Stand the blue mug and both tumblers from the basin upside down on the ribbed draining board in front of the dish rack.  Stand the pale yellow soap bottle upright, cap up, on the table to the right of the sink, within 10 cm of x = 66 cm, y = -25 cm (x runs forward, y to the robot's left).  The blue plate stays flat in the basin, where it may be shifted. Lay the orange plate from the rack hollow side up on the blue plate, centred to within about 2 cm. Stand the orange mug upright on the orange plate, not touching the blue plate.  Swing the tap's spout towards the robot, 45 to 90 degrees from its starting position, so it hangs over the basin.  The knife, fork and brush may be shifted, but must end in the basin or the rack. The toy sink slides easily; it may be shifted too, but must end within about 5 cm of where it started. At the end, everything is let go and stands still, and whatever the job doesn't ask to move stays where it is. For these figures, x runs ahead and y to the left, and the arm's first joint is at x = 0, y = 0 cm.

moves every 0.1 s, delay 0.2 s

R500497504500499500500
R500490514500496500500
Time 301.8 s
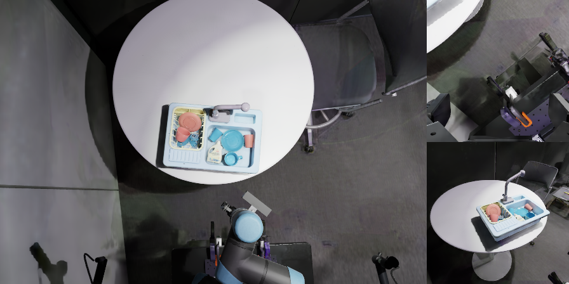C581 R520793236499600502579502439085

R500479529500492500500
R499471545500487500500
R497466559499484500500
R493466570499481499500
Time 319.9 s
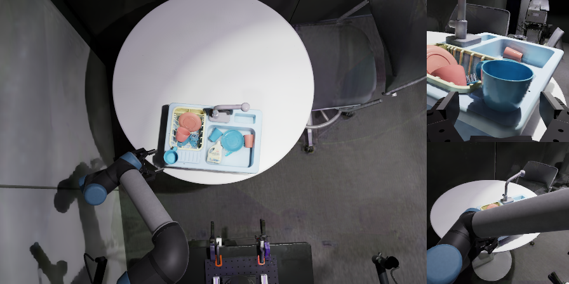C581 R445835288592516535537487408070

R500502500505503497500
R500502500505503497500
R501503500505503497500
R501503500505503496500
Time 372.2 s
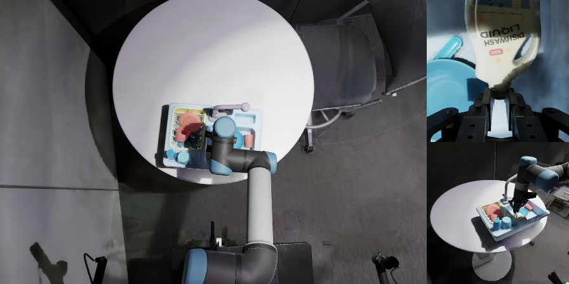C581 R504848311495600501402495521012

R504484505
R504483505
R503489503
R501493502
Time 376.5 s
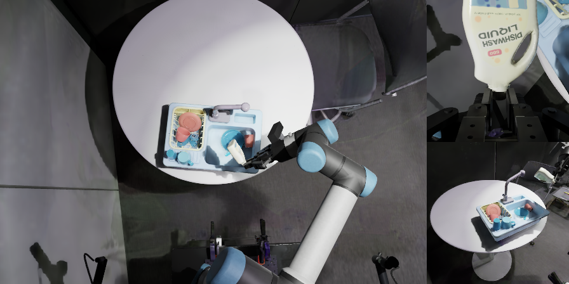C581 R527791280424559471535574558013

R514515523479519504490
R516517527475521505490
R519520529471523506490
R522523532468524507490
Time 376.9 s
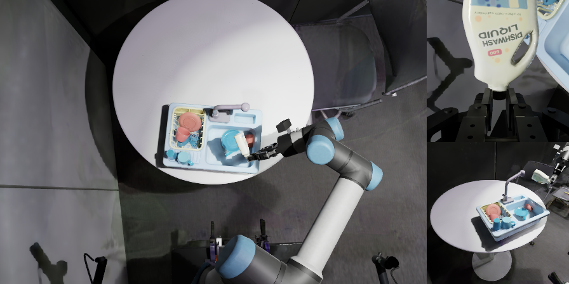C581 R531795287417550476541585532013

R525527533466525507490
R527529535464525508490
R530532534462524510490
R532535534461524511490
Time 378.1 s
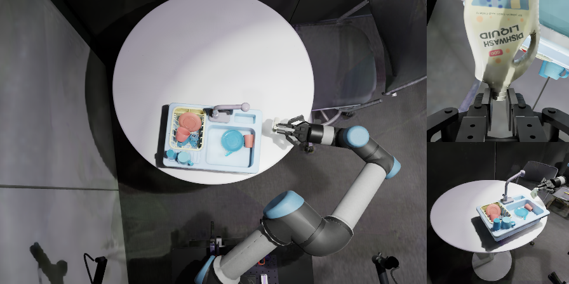C581 R562827320402507519485537408013

R519527510481508510490
R514522507485506508490
R509515504491503505490
R504508502496502502490
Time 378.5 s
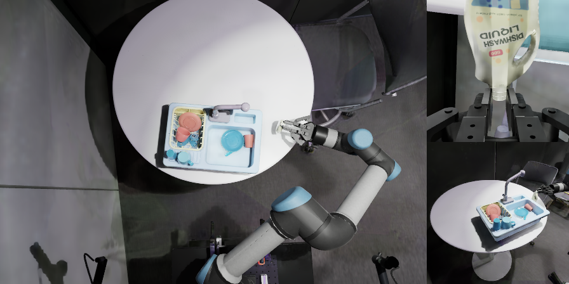C581 R570837325405501530470507405013

R501505500
R500504499
R499502499
R499502500
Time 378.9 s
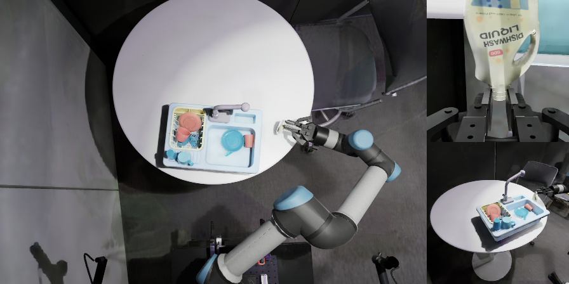C581 R572840326405500532468501405013

R499502500
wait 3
R500502500
R500503500
R500504500
R500504500
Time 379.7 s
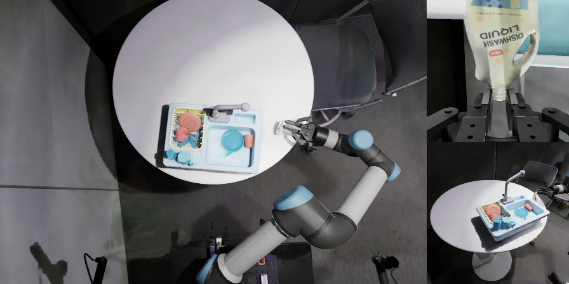C581 R572840326405500533467500405013

R500504500
R500504500
R500504500
R500504500
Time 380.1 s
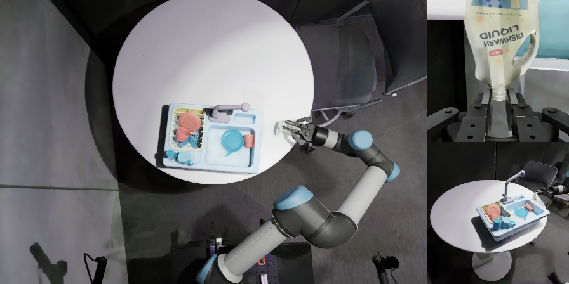C581 R572841326405500533467500405013

R500503499
R499504499
R499504500
R500503500
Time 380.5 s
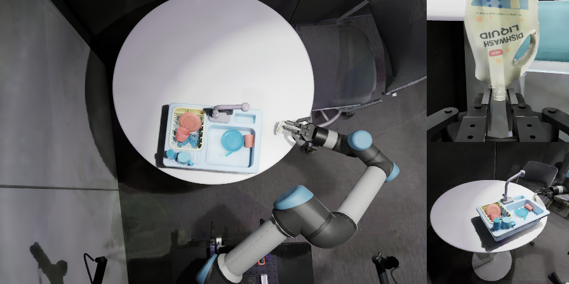C581 R572842326405500533467500405013

R500502500
hold
hold
hold
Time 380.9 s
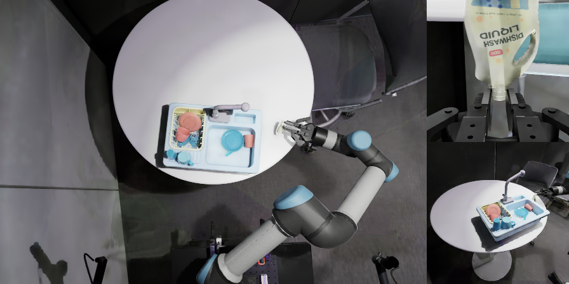C581 R572843326405500533467500405013

R500501500500500500514
R501500500500500500513
R501500500500500500513
hold
R504496499
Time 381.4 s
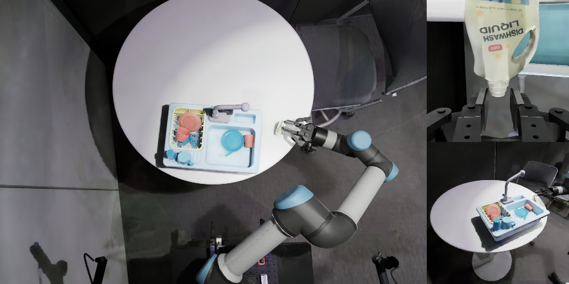C581 R572843326405500533467500405023

R507493498
R509490497
R509489497
R510488497
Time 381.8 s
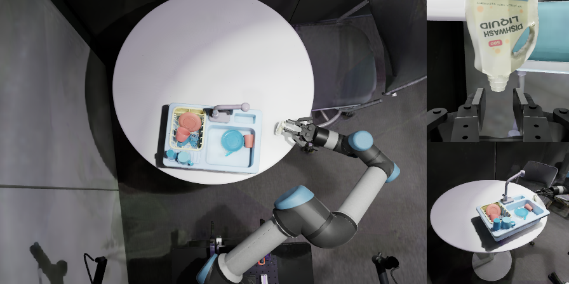C581 R573842326405500532468500405026

R511487497
R507490498
R504493499
R501495500
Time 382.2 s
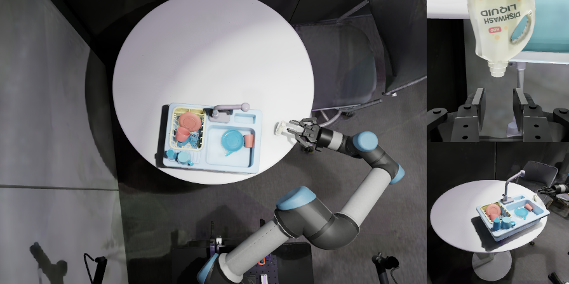C581 R576840324405500532468500405026

R501495500
R501495500
R501495500
R501496500
R500498500
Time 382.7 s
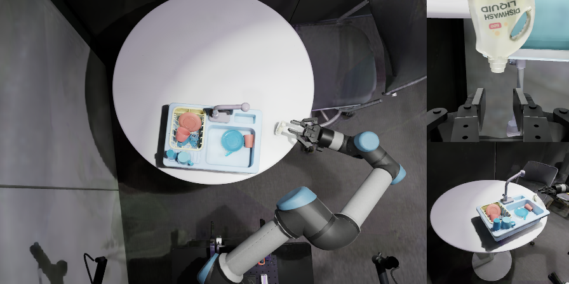C581 R577839324405500533467500405026

hold
hold
R497499499501498499500
R489496496506495496500
R477493491513490492500
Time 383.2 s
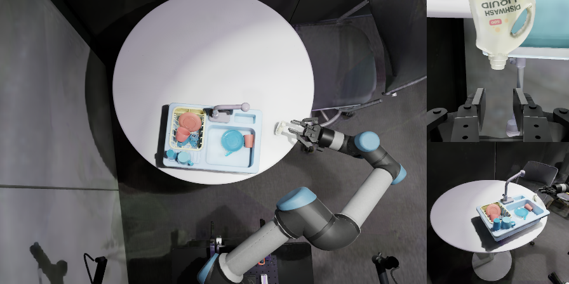C581 R577838324405500532468500405026

R465490485521485487500
R455490478527479484500
R449491473532474481500
R447493468536469480500
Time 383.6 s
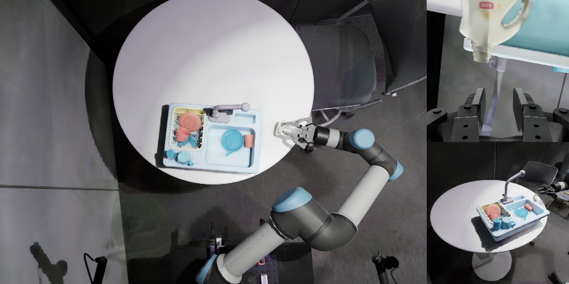C581 R568835320402506520482521404026

R448495465539465478500
R452498463542460478500
R458501463543457479500
R467503465542454480500
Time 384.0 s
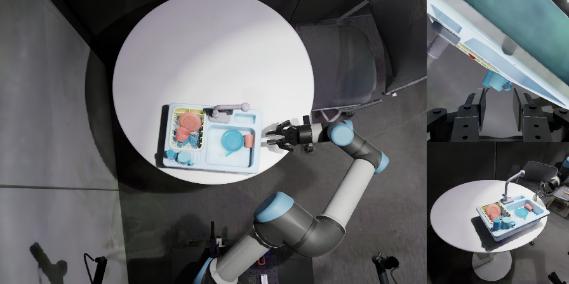C581 R550833308405530488528561426026

R475502469540452480500
R482500475537451479500
R488497481534452479500
R493493486531453480500
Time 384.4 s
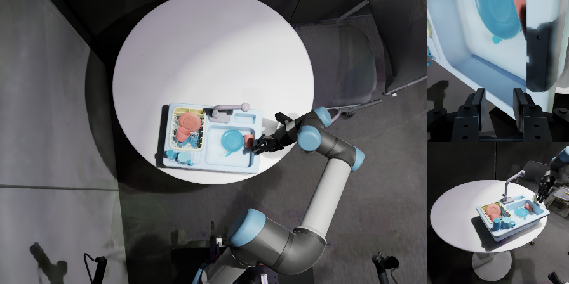C581 R539833296433565465571570494026

R496489490527456481500
R498485494523459481500
R499482496518464482500
R500481498515469484500
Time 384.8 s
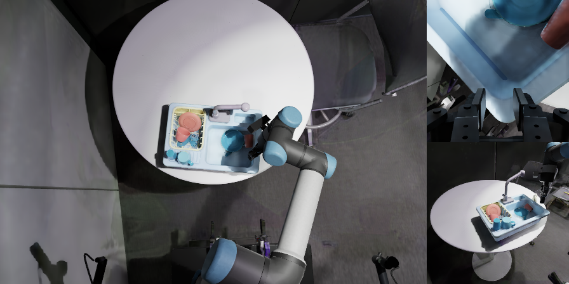C581 R537830291474591468569540560026

R500483498511476487500
R499487499508482490500
R499492499504489494500
R499498499502495497500
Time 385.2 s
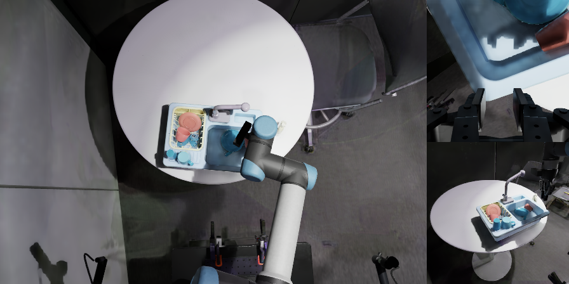C581 R537823291502598482547515587026

hold
R498502499
R498501500
R499501500
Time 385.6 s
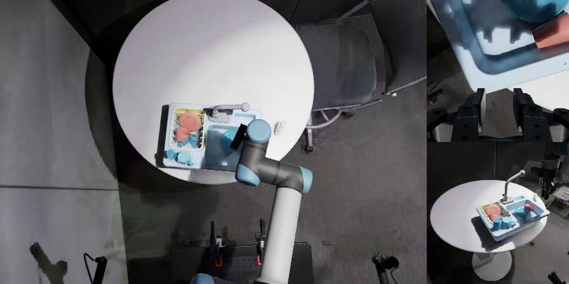C581 R537821291508599486542510590026

R499502500
hold
R500503501500499500500
R501508505501496498500
R501515511503492495500
R500522517505488492500
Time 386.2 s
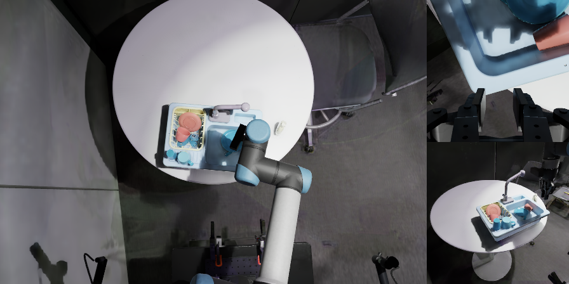C581 R537822291508599486541510591026

R500525521507485490500
R498527522507483488500
R497528522508482486500
R494527521508482485500
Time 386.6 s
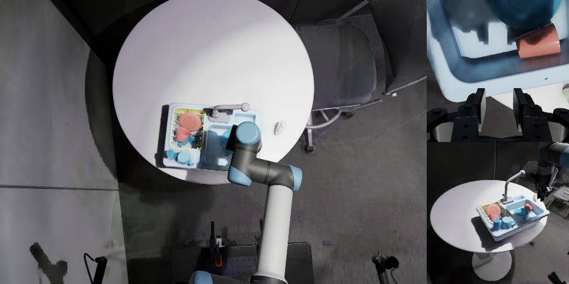C581 R537829297520598495527499596026

R493524518508482485500
R491520515507483485500
R491517511506485486500
R490514508505487487500
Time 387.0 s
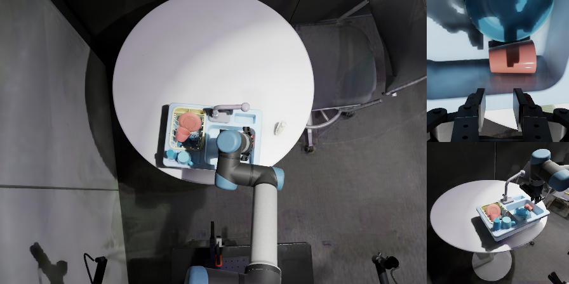C581 R535837305537592512503485599026

R491510504504489489500
R493508502504492491500
R496505500502495495500
R498504500
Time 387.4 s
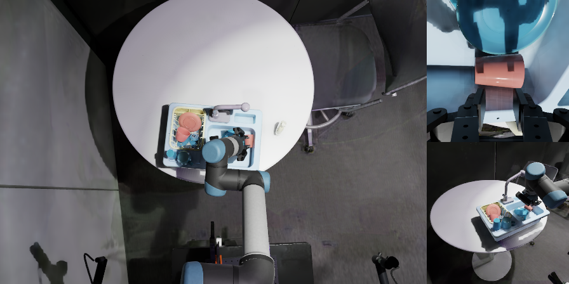C581 R531841308548584526485479597026

R499503499
R500502500
R500502500
hold
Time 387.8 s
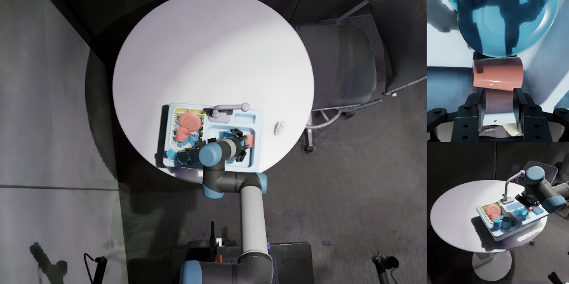C581 R531842308549582528481479596026

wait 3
R501504501500502500540
R503508502501503500540
R503509502501503500540
R503508502501502500527
R503507501500501500515
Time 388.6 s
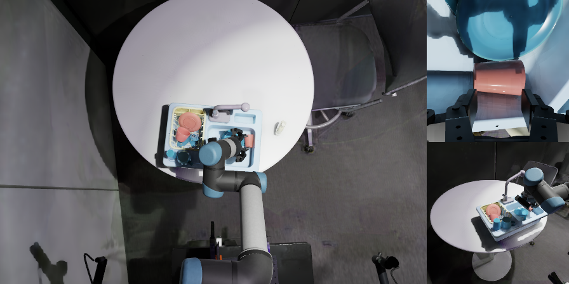C581 R531843308550582527483478596046

R503507502
R503505502
R502505502
R503504502
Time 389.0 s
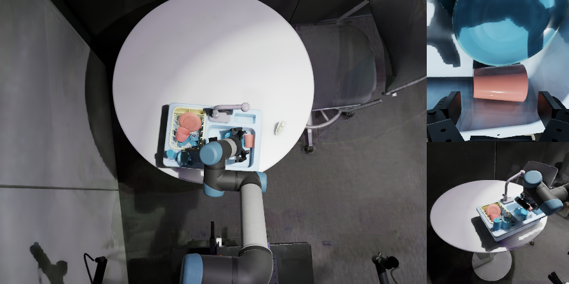C581 R532846308550582527484478596067

R502505502
R502504502
R502504502
R502503502
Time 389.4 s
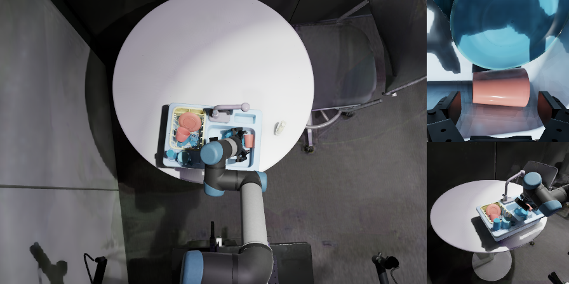C581 R532848309550582527484478596067

R502502502
R501501502
R502501502
R502502502
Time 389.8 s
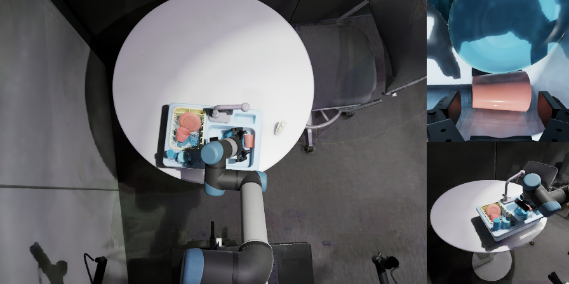C581 R533849309550582527484478596067

R502502502
R501502502
R501502502
R501502502
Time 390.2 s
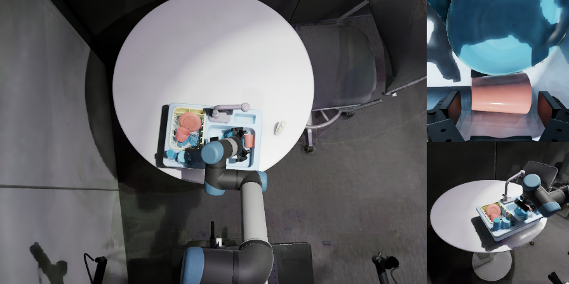C581 R533850309550582527484478596067

R502502502
R502501502
R502501502
R501501501
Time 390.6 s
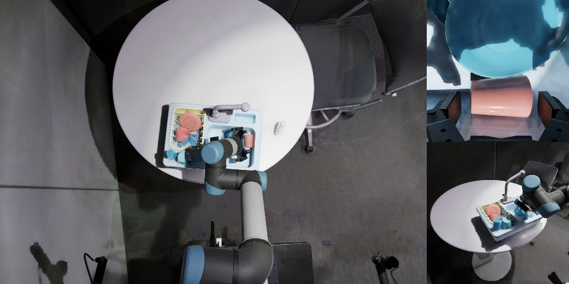C581 R533851310550582527484478596067

hold
hold
hold
hold
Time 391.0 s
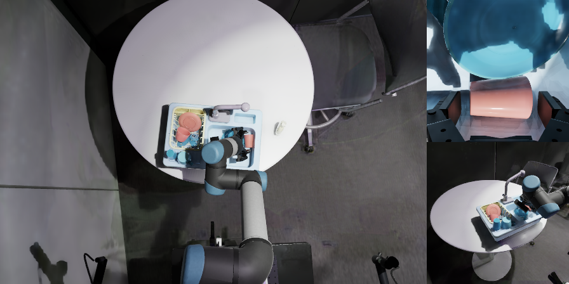C581 R533852310550582527484478596067

R501500501500501500460
R501500501500501500460
R500500500500501500460
R500500500500500500460
R500500500500500500460
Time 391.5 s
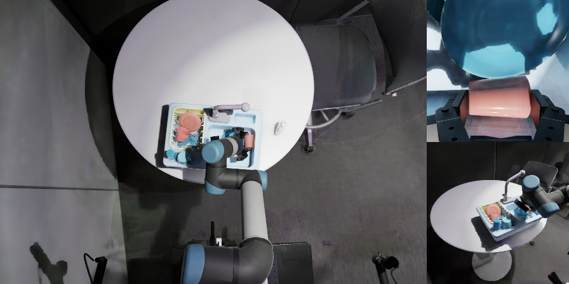C581 R534852310550582527485478596052

R500500500500500500460
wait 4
R499496498
R498491497
R496487496
R496485497
